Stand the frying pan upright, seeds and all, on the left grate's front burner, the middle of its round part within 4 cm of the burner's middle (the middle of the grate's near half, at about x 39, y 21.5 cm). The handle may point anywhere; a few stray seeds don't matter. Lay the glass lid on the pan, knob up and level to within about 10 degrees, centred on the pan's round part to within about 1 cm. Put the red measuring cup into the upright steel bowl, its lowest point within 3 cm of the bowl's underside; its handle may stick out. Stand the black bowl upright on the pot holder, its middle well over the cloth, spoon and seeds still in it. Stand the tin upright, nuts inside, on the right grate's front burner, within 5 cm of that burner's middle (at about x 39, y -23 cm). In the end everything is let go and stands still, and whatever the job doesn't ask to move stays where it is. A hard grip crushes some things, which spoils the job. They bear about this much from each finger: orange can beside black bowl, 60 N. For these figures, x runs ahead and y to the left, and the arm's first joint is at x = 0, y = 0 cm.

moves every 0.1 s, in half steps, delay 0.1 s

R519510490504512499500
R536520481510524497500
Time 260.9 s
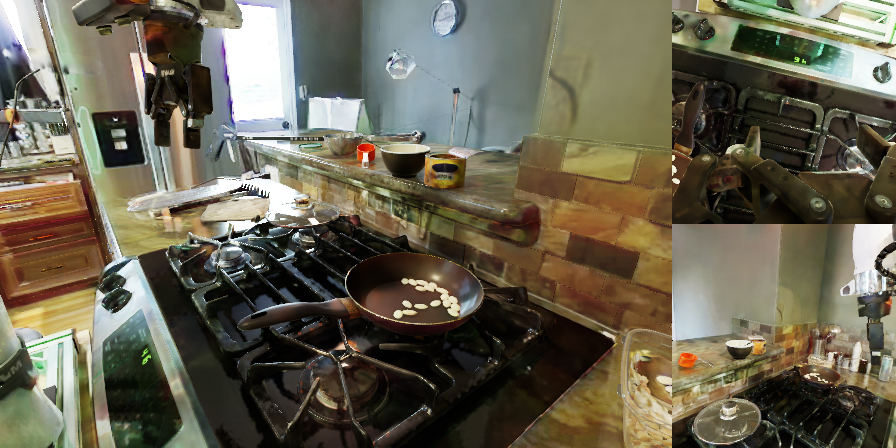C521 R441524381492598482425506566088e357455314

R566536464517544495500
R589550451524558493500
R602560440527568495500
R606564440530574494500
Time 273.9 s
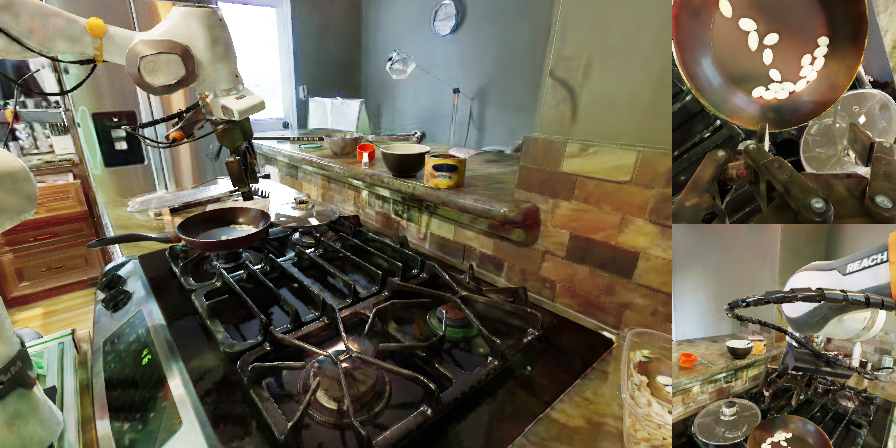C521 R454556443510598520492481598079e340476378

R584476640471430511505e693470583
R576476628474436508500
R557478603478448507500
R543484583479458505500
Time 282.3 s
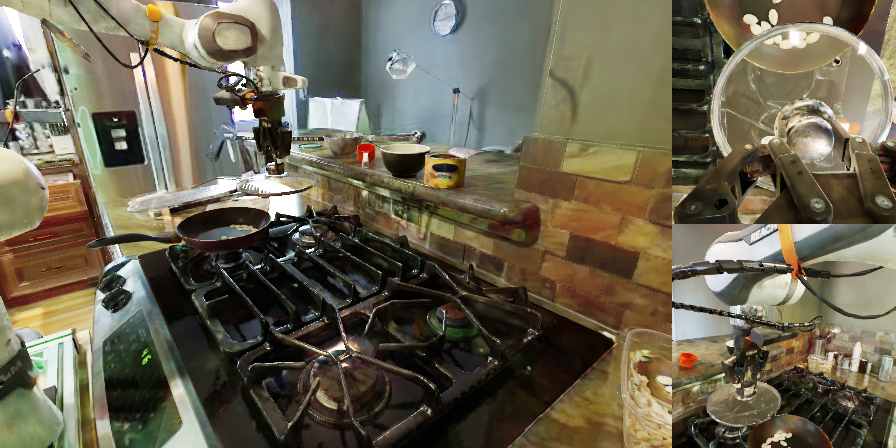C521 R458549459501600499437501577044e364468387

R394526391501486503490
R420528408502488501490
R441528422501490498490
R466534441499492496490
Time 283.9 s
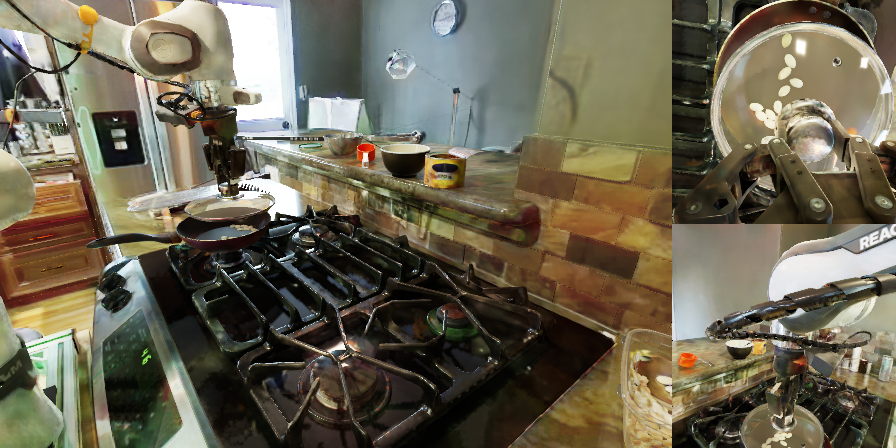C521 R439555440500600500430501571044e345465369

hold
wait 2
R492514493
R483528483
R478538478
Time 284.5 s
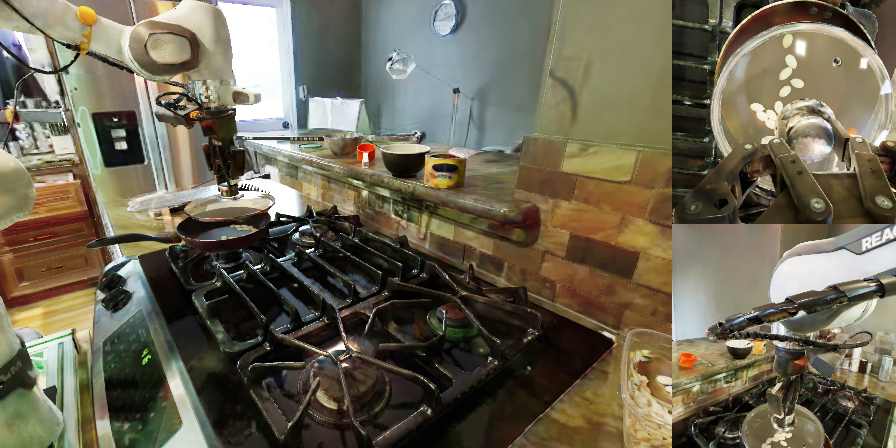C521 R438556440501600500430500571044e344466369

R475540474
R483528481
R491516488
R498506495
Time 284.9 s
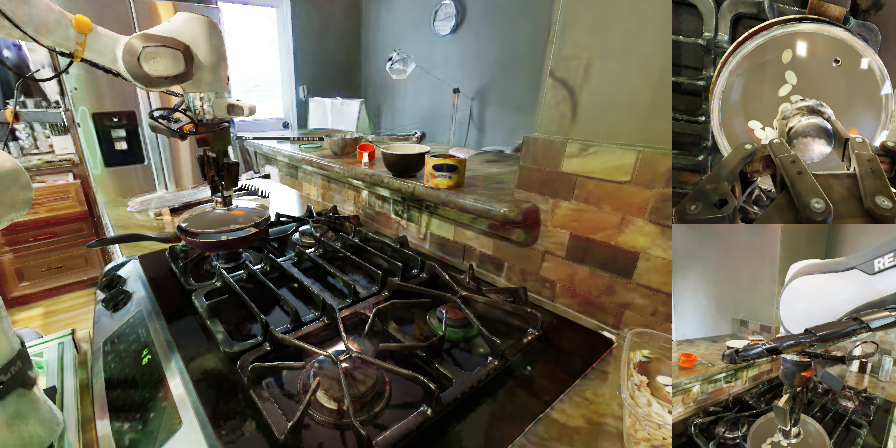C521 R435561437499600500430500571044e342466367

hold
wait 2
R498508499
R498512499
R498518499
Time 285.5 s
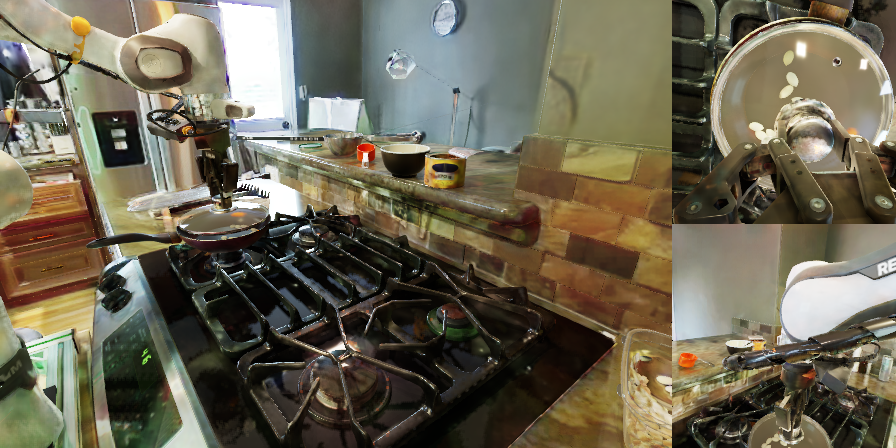C521 R435561437500600500430500571044e341466367

R498522499
R497518501
R499514502
R499508504
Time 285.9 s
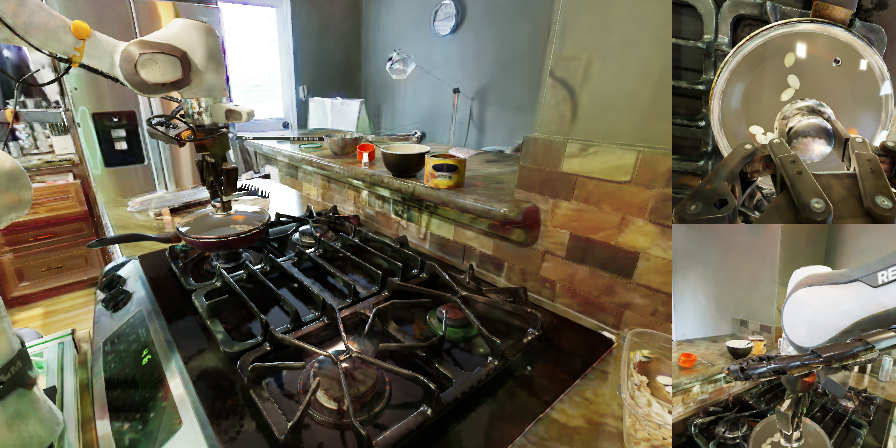C521 R435563436500600500430500571044e341467367

R501506504
R499506504
R499506504
R499506504499500502524
R501504503499500502524
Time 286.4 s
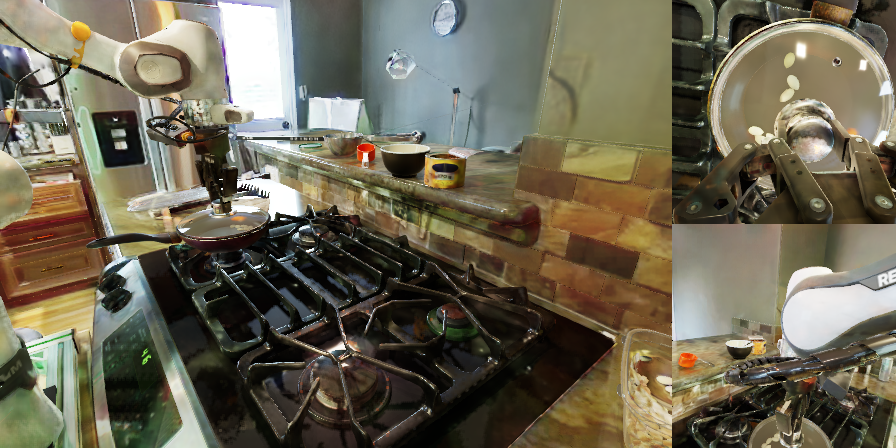C521 R435563436500600500430500571044e341467367

R501502503499502502524
R501502503499502502518
R501502503499502502509
hold
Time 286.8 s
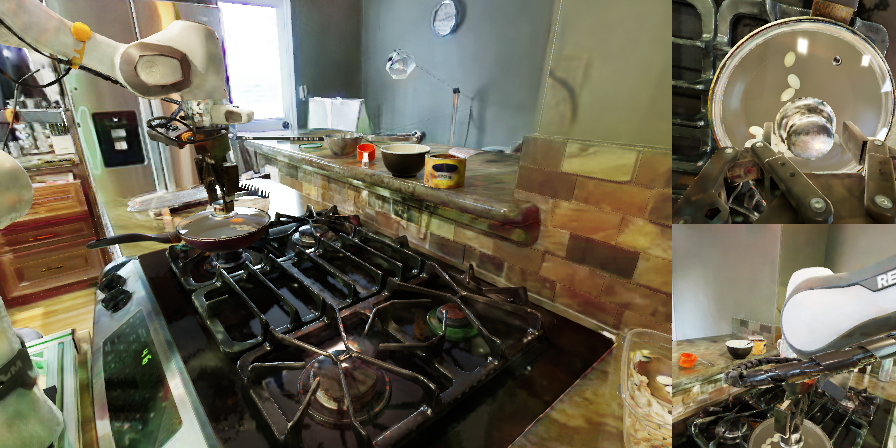C521 R435563436501600500430500571067e341467367

hold
R497502501
R496502501
R496500501
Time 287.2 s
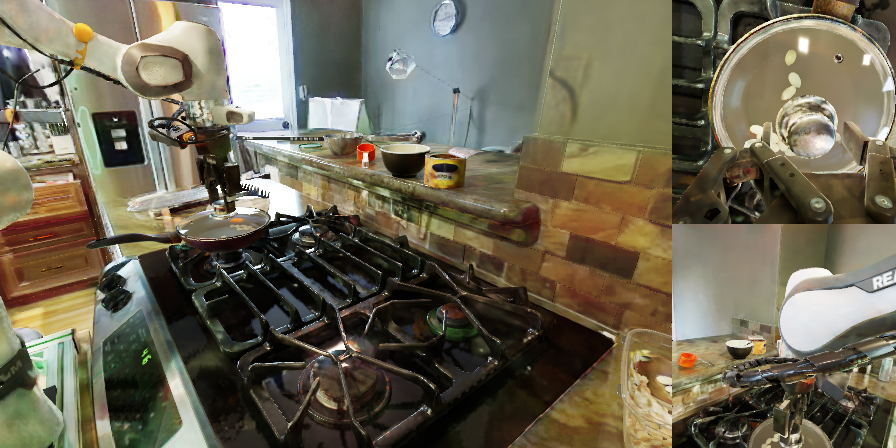C521 R436564437501600500430501571067e342467368

R496500501
R496500501
hold
hold
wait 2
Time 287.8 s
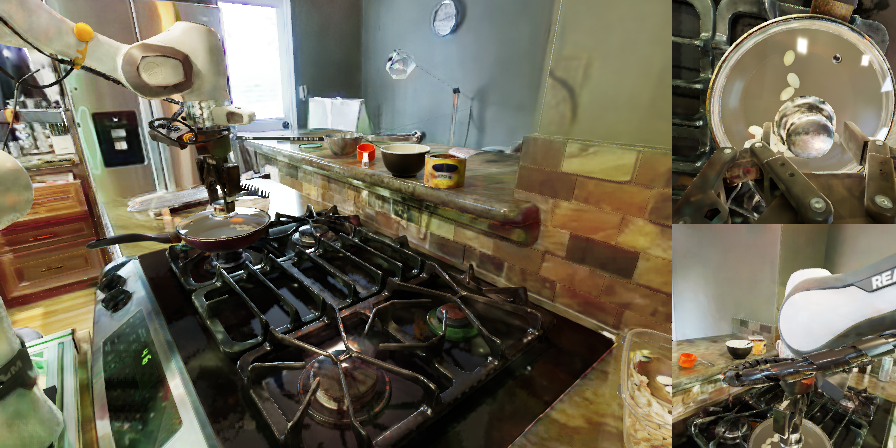C521 R435564437500600500430500571067e342467368

hold
R499476497
R501452498
R521416505499496497500
R545386510498490493500
R586386522500486489472
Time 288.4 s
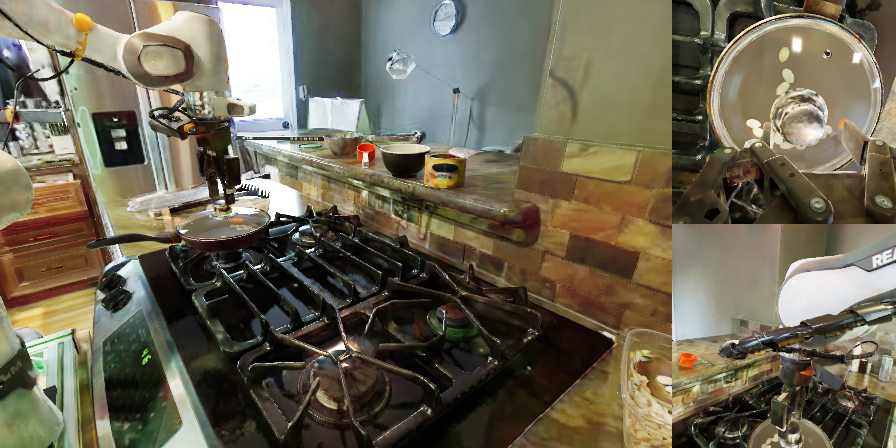C521 R436558438499600501430499571067e343466368

R620398532498482487472
R645416538498480489475
R657426542499478491484e636454541
R660430550500476494493e651454534
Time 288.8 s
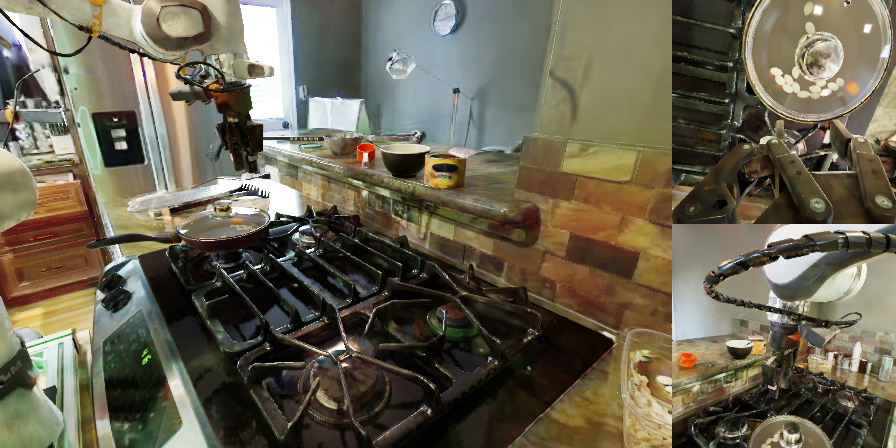C521 R452543443507600501427504568043e351464372

R662428559503474492500
R663426566503474491500
R663422568504474489500
R663420568505474487500
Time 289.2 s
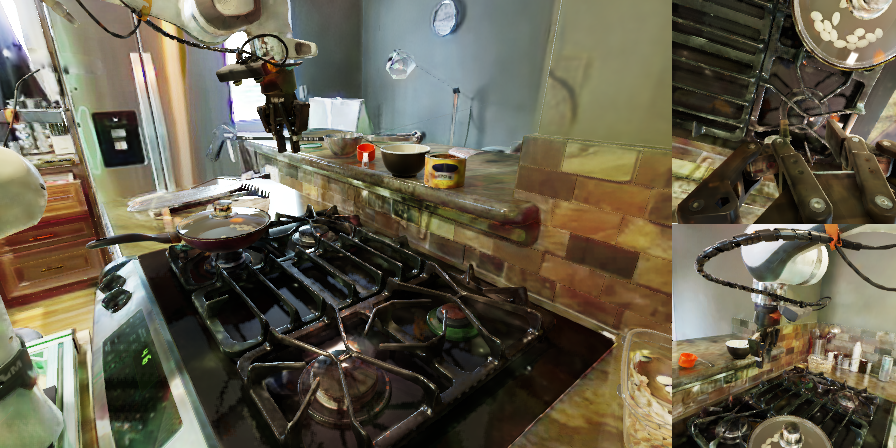C521 R475534450510599502421507562039e371460379

R661420565503474486500
R659420560501474485500
R658422558496474486500
R645432553495476485500
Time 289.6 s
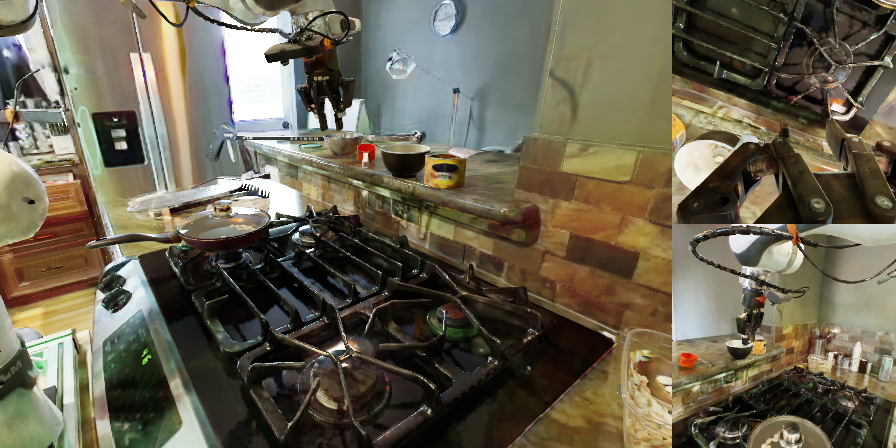C521 R498523460515599508416508554039e390462385

R634448553495478485500
R603486545493480485500
R577514540493482485500
R547528529492484487500
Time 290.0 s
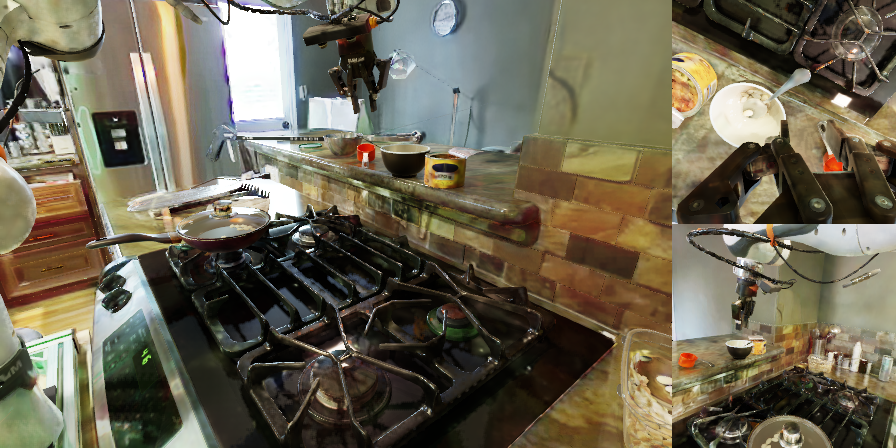C521 R515517465518598510413511548039e405470390

R527528524493486489500
R521510520498490489500
R520496516501492490500
R519486513501492490500
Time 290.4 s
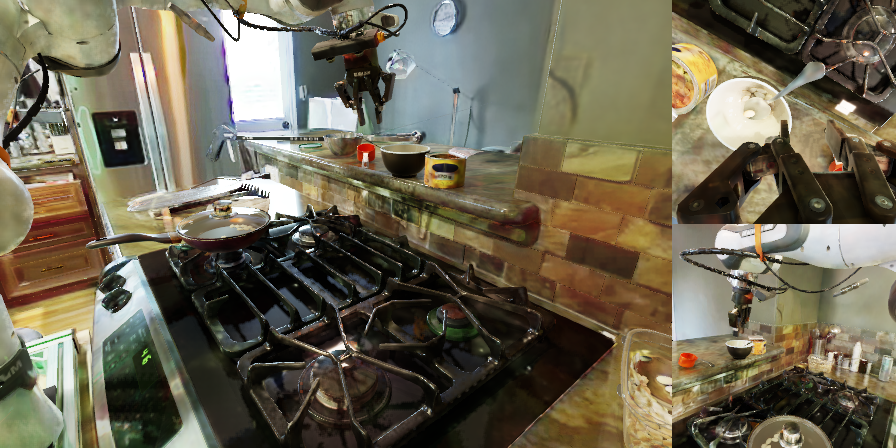C521 R517523467519598506412514545039e407474394

R518482510503492491500
R518482510503492491500
R518482510503492491500
R514484507501494492500
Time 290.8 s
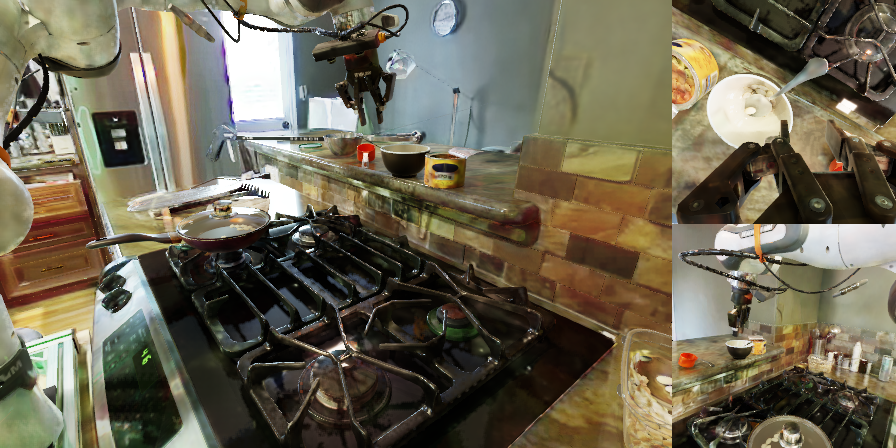C521 R518523467520598507411515544039e407474394

R509488503499496496500
R506494502
R504498501
hold
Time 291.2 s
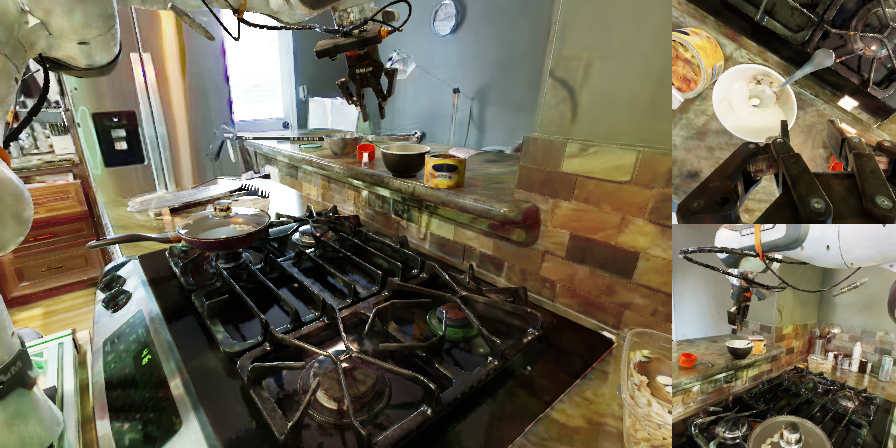C521 R520521468522597509411517542039e408474394

R503504499
R501504498
hold
hold
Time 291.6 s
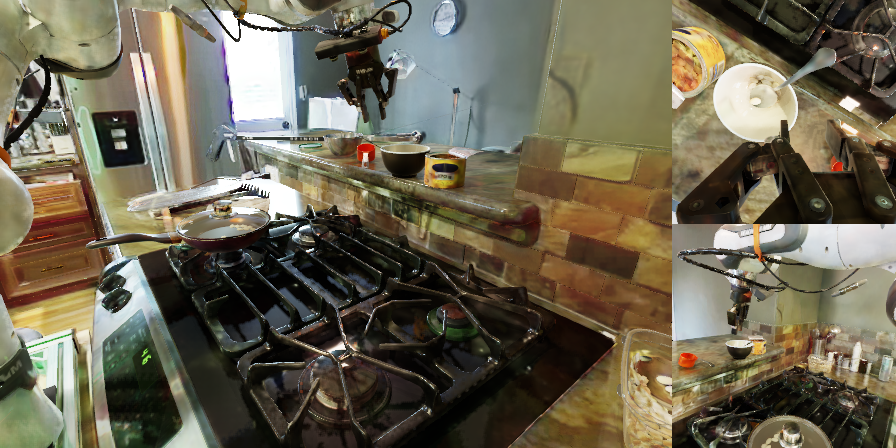C521 R520521468523597508411517541039e408475394

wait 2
R504518499
R508536501
R516568503
R523594506
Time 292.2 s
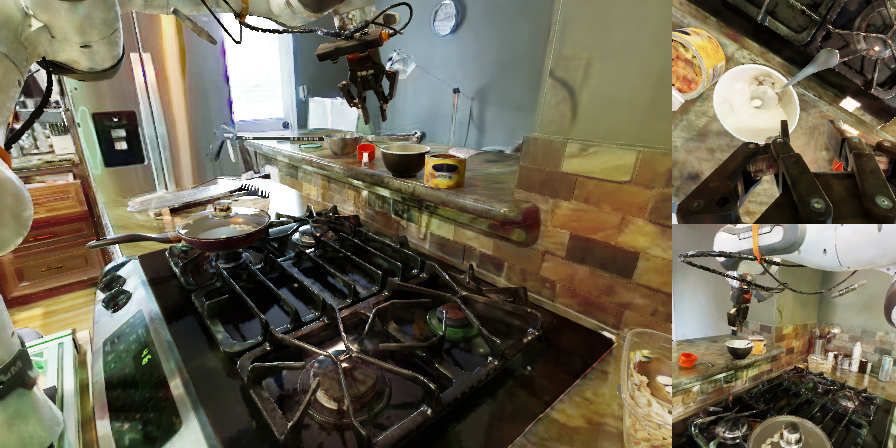C521 R521523468522597508411517542039e408476395

R525602509
R525600509
R517576506
R511556506
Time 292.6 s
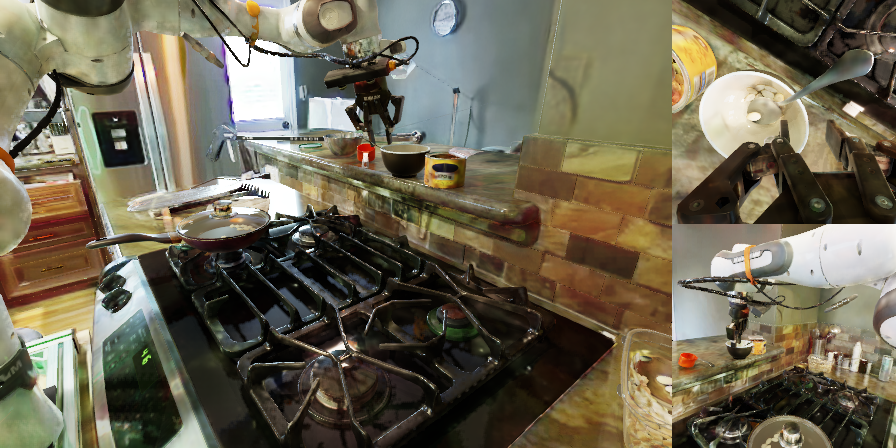C521 R524537469522597506411518542039e409480398

R502530505
R498514506
R495506507506498500500
R494504506506498500500
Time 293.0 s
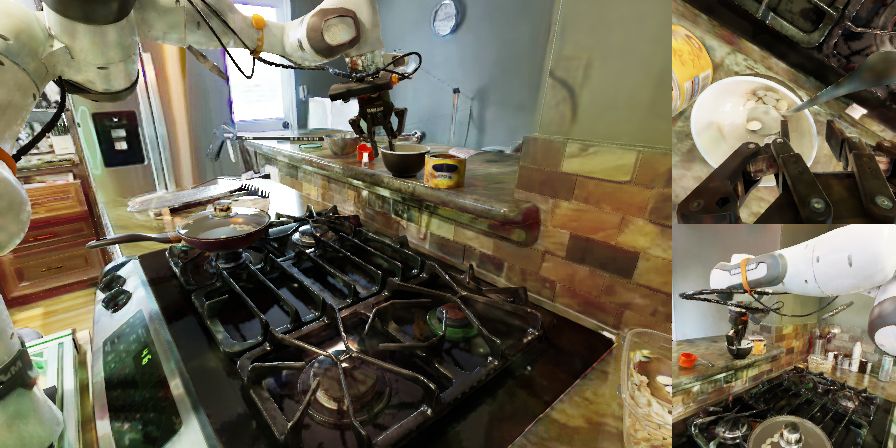C521 R526541469523597506411518542039e410482400

R494504504
R492506504
R490504503504498501460
R489502502504500501460
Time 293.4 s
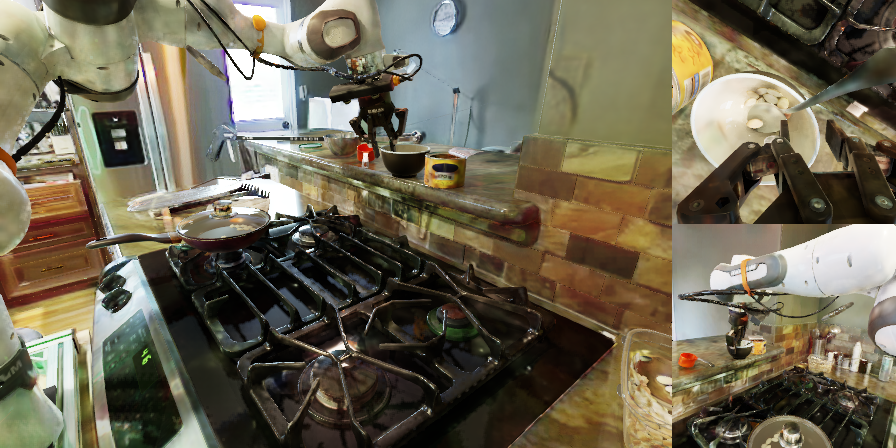C521 R527542469523597507411518542038e410482400

R489498500504500501462
R490496499502500501472
R492496499500500500481
R496498499500500500490
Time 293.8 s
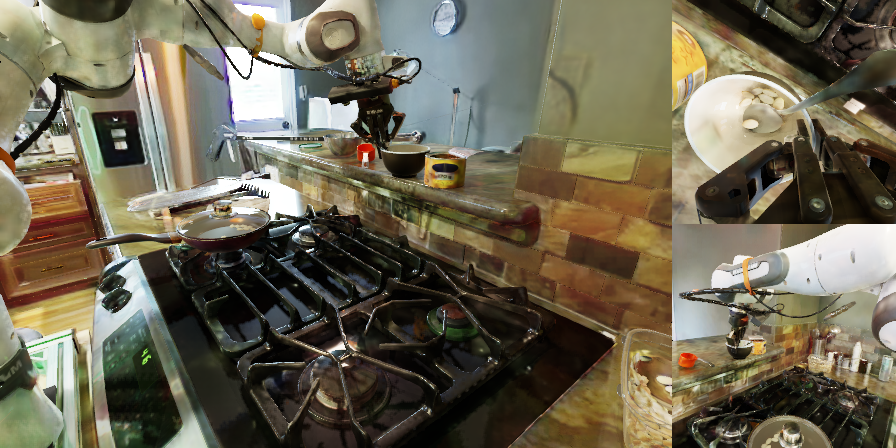C521 R526542470523597509411517542008e409481399

R499500497498500499494
R503502497498500499494
R503502497498500499494
R503502497
R503502497
R503502497
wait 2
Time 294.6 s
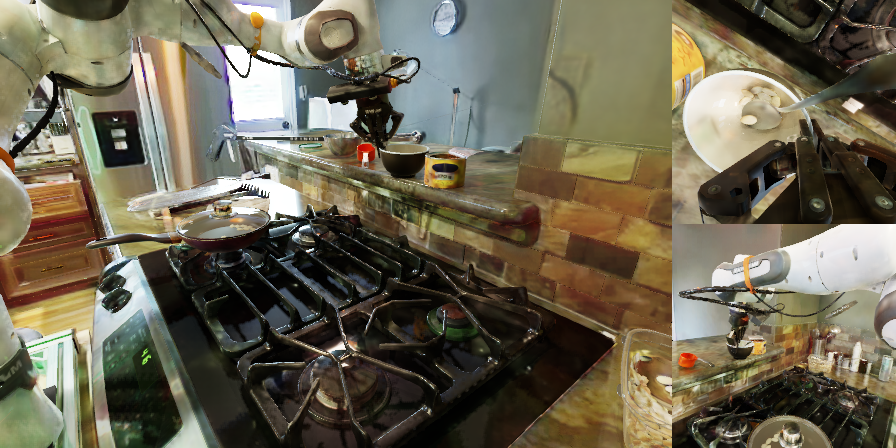C521 R525542470522597509411517542006e409480399

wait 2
R502478501
R502456501
R489422507
R476388513500498500494
R444390527
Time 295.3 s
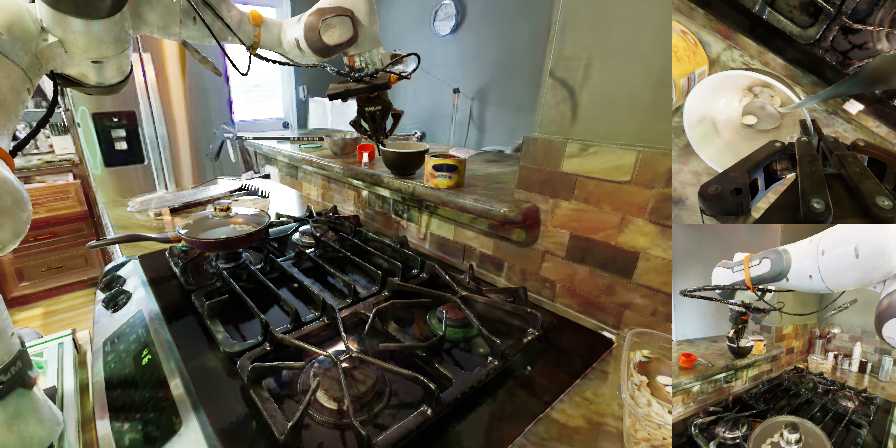C521 R525539470523597509410517541006e408480398

R418406539500498500494
R386452553
R365492563497500501494
R355524563
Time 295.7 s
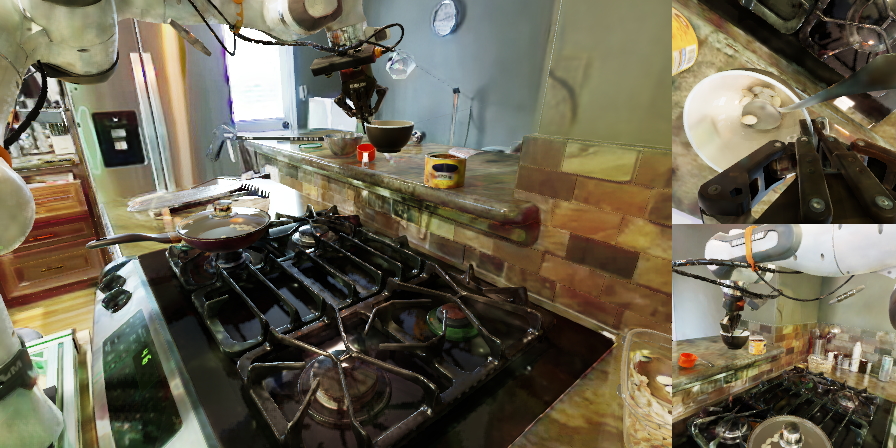C521 R514528476522597510409517537006e404476397

R356536560500502500494
R364538556501502498494
R367534553
R369532553503502497494
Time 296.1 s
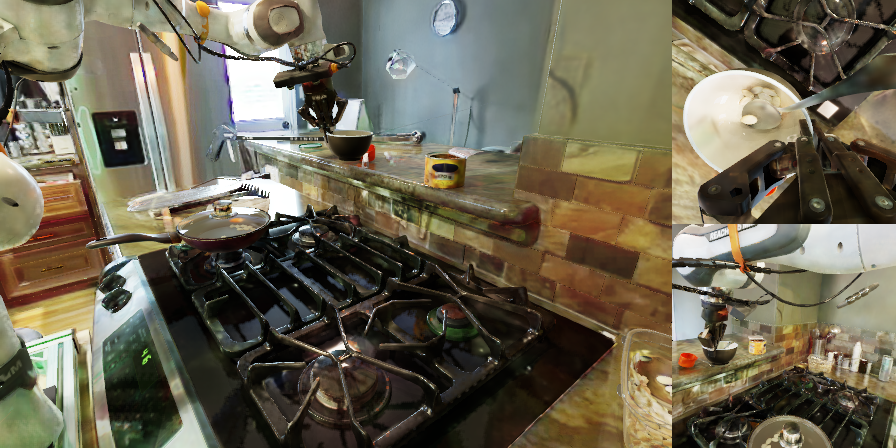C521 R491536487521597508407517534006e391475398

R371530554e415502500
R373530555505502498494e419508501
R374530557505502498494
R377532565506504496494
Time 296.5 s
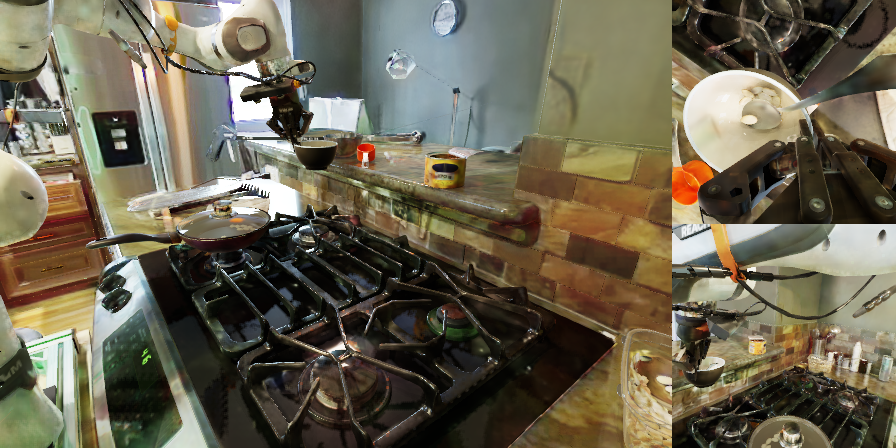C521 R469543496520598509406516531006e379475398

R378534569506504496494
R377536571506504496494
R376540575506504496494
R375540577506502496494
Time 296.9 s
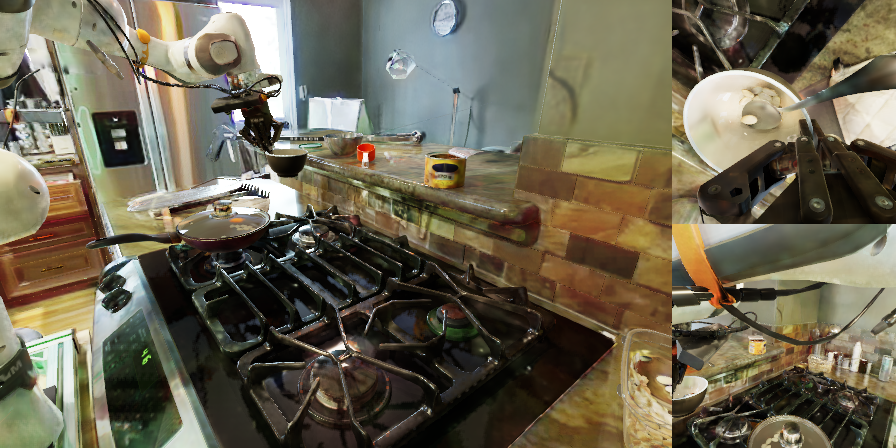C521 R448550505520598509406516529006e370477398

R374540581506502496494
R375538585505502498494
R373536589505502498494
R351546598504500495494
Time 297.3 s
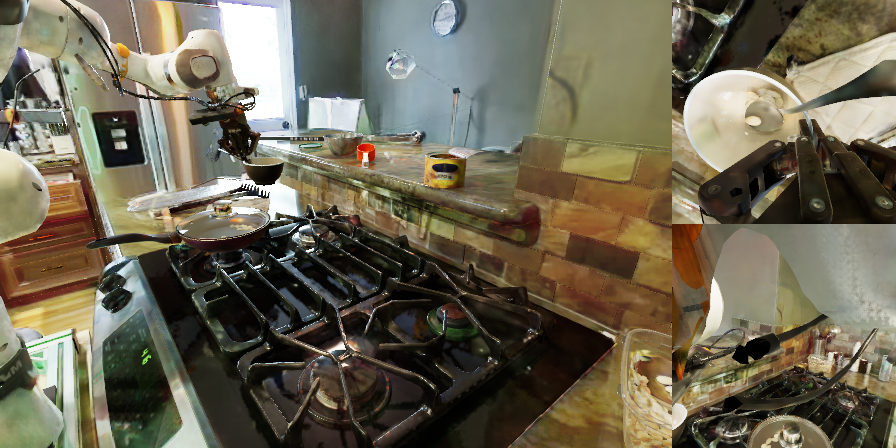C521 R433556511518598510405515528006e364480399

R500500500500500500494
R500500500500500500494
R503488503
R495478515
